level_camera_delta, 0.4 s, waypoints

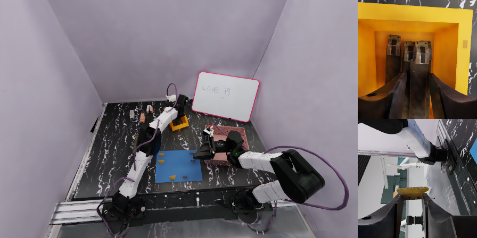R 91 641 315, -100 4 -4, 4 99 13, 25. L -6 777 687, -17 73 66, 90 -15 40, 30. Camera 826, 1 76 64, 100 -1 0

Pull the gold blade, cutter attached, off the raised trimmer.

R499499502502501500475 L502495501501500499499
